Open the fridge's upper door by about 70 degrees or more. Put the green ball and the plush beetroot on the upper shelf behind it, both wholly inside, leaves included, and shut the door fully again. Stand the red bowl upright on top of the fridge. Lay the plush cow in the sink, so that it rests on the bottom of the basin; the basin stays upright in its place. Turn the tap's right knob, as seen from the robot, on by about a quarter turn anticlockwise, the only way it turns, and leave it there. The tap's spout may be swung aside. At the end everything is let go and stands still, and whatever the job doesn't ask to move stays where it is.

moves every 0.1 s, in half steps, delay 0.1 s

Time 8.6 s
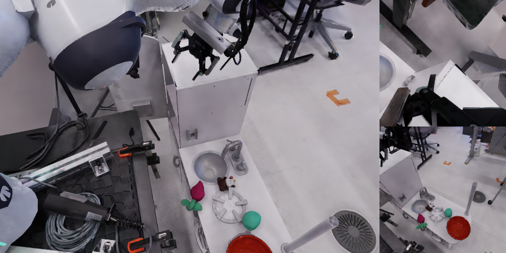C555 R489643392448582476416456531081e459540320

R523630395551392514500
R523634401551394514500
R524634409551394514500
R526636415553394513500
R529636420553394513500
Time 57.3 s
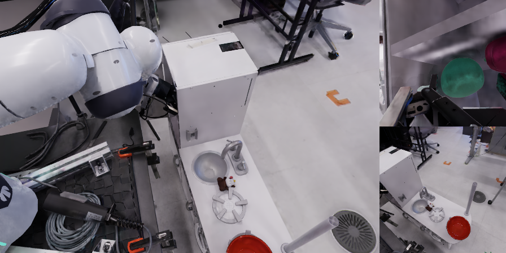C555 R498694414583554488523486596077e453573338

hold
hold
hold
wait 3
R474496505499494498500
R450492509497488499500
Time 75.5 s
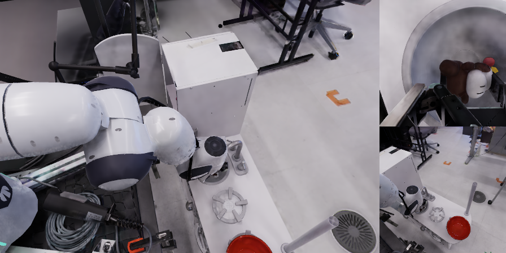C555 R516750368503598521600497502055e459596316

R496520514
R498514507
R499512503
R497512499499500498518
R496512499499500498518
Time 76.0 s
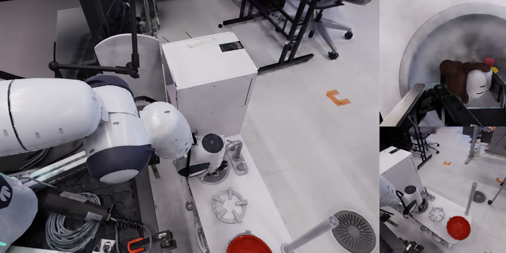C555 R517751369504598520600495502055e457598319

R492512503499500498518
R492510503500500500513
R495506504
hold
hold
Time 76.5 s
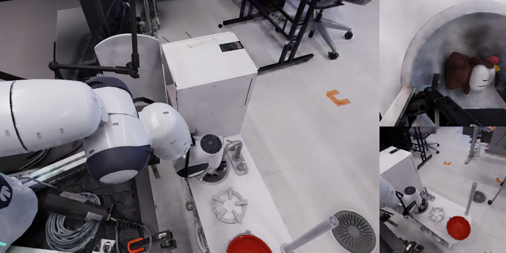C555 R516752369505598520600495502073e456599319

hold
hold
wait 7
R484494497501500504500
R470486498504502505500
R463470498511504507490
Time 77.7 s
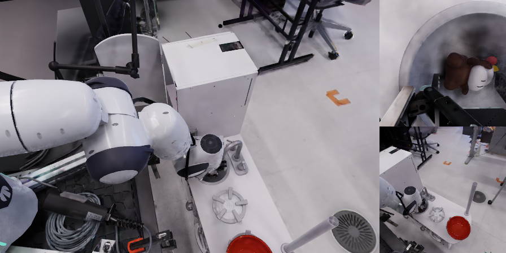C555 R515752369504598520600495502073e457598318

R462450500517506505490
R470428500521508505475
R474410498522508503484
R518380483520510495460
R558356467516514486468
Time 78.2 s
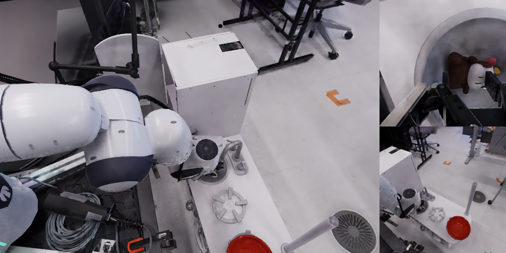C555 R514745370507595530600495491046e461592313

R626348454504514475468
R675348450493516467475
R652402456484512472476
R611458466476508481486
R557510482480504490485
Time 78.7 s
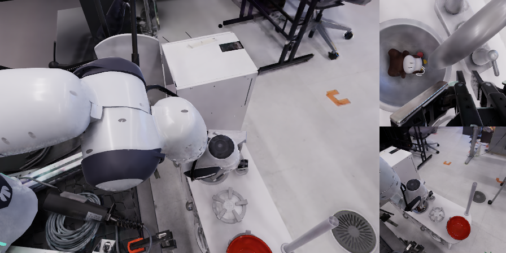C555 R543724360527593525596477482006e464581312

R527542493482502496492
R516548499487500498495e473556545
R518546496491500499500
R519534500493498498500
R522526503495496498500
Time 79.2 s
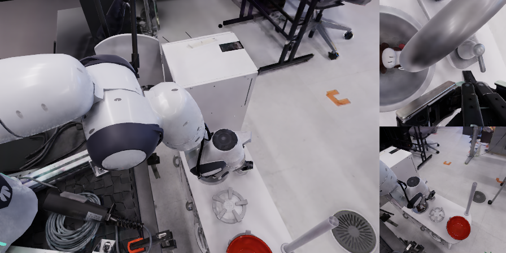C555 R545729359528594518595475482000e462585318

R524518502
R525514504
R523510507
R523508507
R524504509499498498500
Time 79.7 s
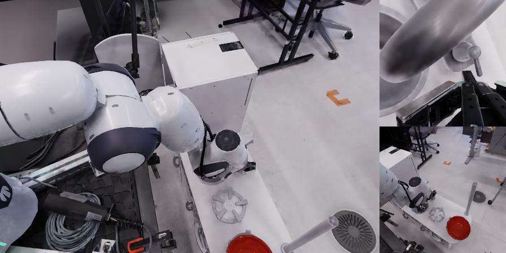C555 R548731359529594518595474483000e460589319

R526502508
R526502508
R523504507499498498500
R522506507
R517508507
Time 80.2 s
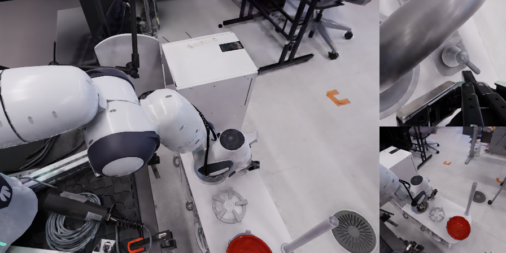C555 R552731360530594518595473483000e459592319

R516508509
R516506509499496498500
R517504511
R517504511
R517502513
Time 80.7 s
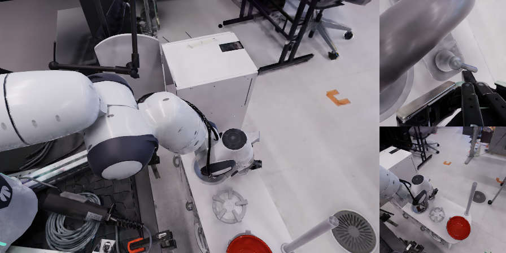C555 R554731362531593518595472483000e458596319

R517500513502496499500
R512500515
R505500520501496502500
R500502517
R499502515
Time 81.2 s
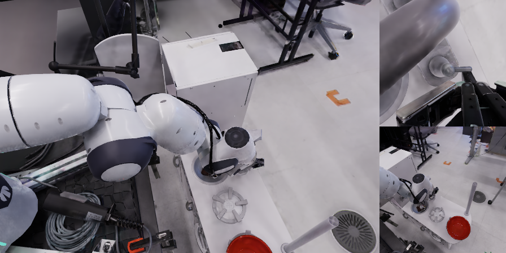C555 R556730364531593519595472483000e457597319

R499502511
R500504506
R499504504
R499504504
R499502504
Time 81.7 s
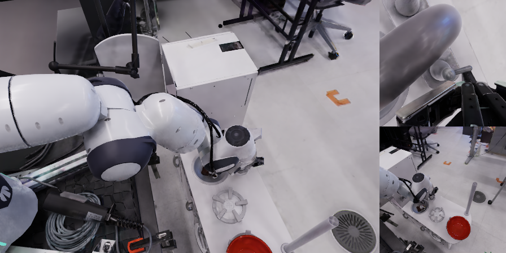C555 R556731364530594519595473484000e457598319

hold
hold
hold
hold
hold
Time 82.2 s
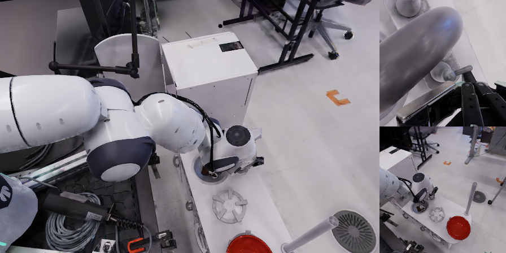C555 R556731365530594519595473485000e456599319

hold
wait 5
R506476492496494501500
R513452487493488505500
R511426464482468510520
R506406443474452515520
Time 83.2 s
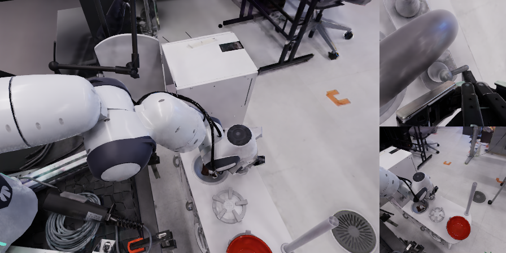C555 R558728365529594519596473491001e458595318

R491396414464434523540
R475394392457422528532
R456400380454414531522
R444406374452410533512
R434418370452408533500
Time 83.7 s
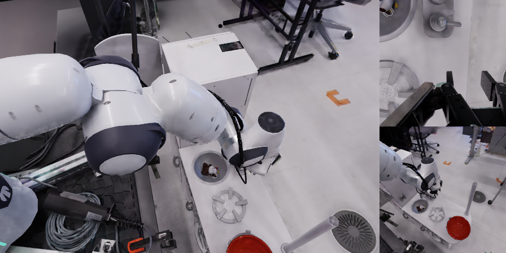C555 R560712348510599504590490542044e464578314

R431426367450406534500
R428440360450406534500
R428450353449404535500
R429472349450404534500
R429490345452404533500
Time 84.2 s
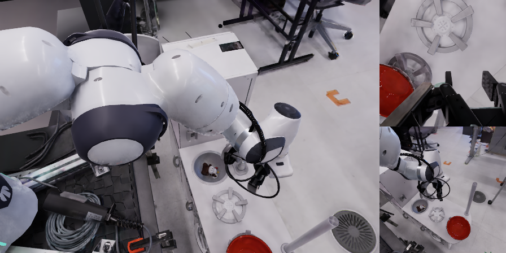C555 R550704326494597476548524584043e466566312

R443518359460414524500
R454538374466424518500e496492514
R477530410478444510500e496494514
R499518441487458500500
R508504468492474496500
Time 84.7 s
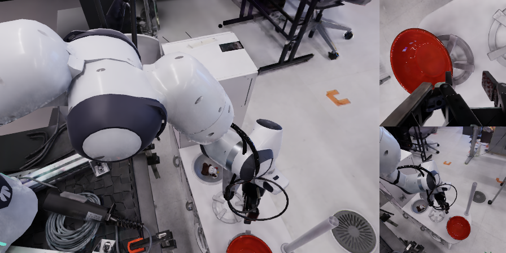C555 R542711306496590457505543590043e466565312

R511494482494484496500
R509490489496490495500
R509490489496492495500
R509490489495494493500
R509490489495494493500
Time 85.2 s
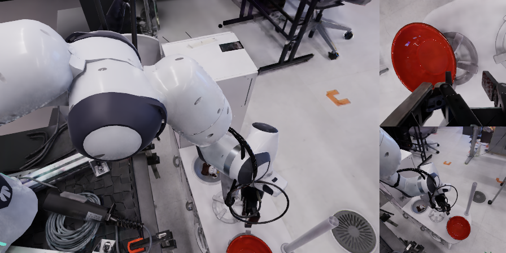C555 R543711305498590456500544590043e466566313

R503492490498496494500
R498494494
R495492498
R496490499
R498490501
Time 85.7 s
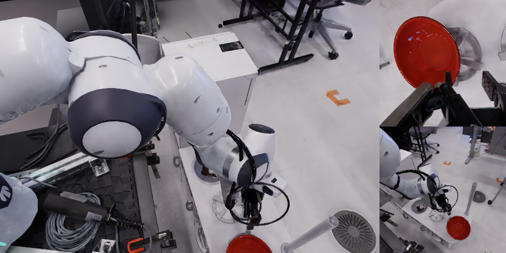C555 R543711303501589455498545589043e466565313

R498494501
hold
hold
hold
hold
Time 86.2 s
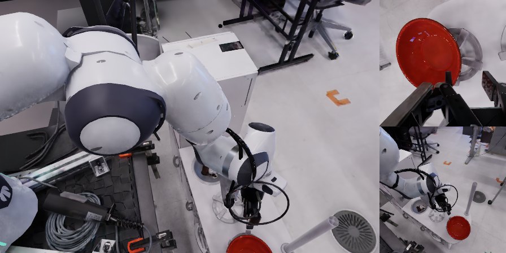C555 R543710304501589455499545589043e466564313

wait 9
R489524491499496503500
R477546483499494504500
R470570468499486504500
R470588457499478504500
R480586454501472504500
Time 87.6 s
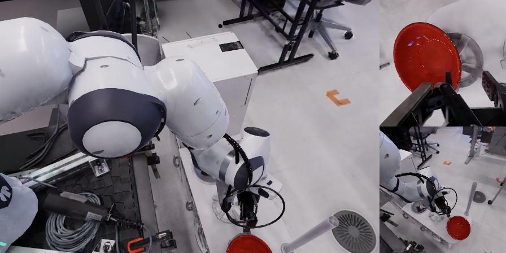C555 R539718300503589454492546589043e466568312

R489578455501470502500
R498558465503470501500
R507540472502470499500
R513524483502476499500
R518514490500480500500
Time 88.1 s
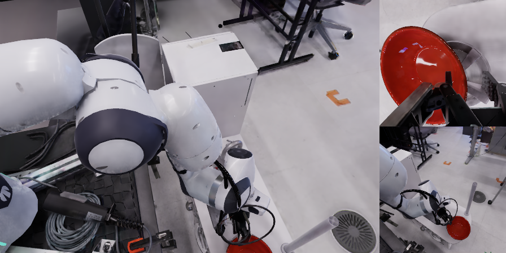C555 R538727294510589456480545587043e466574311

R513508495500486500500
R512504498500490500500
R508504499500494500500
R506506498
R506506498499494503460
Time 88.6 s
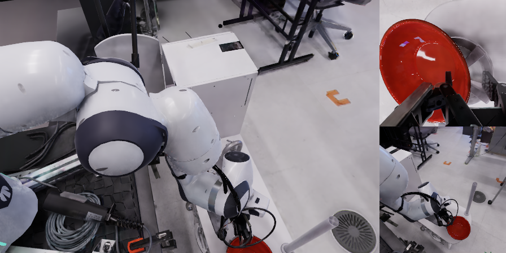C555 R539728294512589457477545586043e466575310

R506506498499494503460
R506506498498496501460
R506504498500498500469
R506504498500500500479
R504502501500500500490
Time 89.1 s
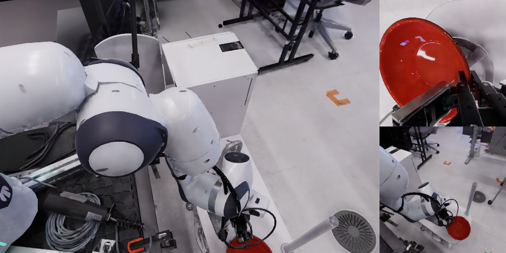C555 R539728293513589457474545586007e466576310

R503502501500500500493
R502502499500500500493
R500500500500502500493
hold
hold
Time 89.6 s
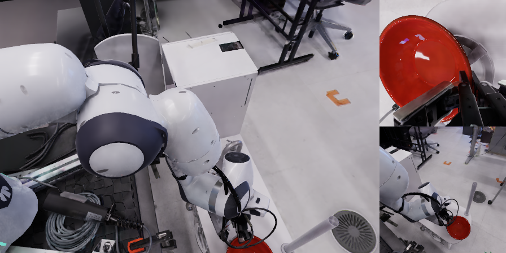C555 R540728293513589457474545586007e466576310

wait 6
R497494499
R495488498500498500493
R493478498499496503493
R490468497499494503493
R484450497499490503493
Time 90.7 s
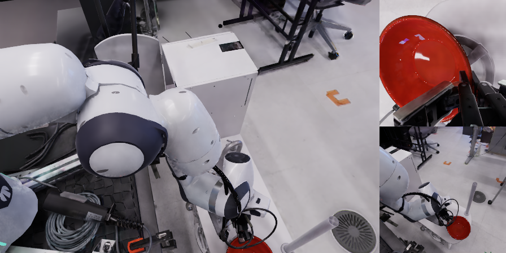C555 R540728293513589457474545586007e466575311

R478432499499488503493
R477400514499480503493
R476374529499474504493
R482354565501464504493
R486342594502456506493
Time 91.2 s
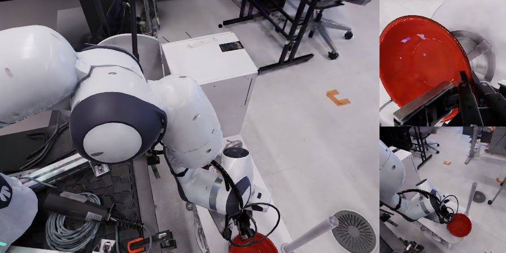C555 R541717296518589458464545582007e465566313

R484358601503456508493
R481380598501458508493
R472416573501468508493
R468446547501476508493
R467468520501486508493
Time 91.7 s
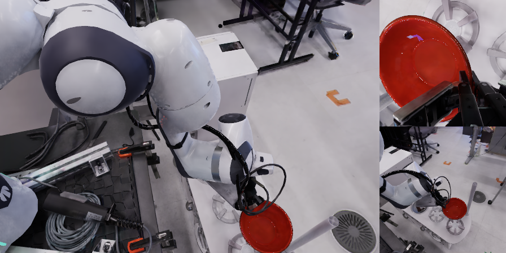C555 R543700313525590464445544571007e462550318

R470478506500490506493
R477478502501494504493
R480478503
R484476503
R484476503
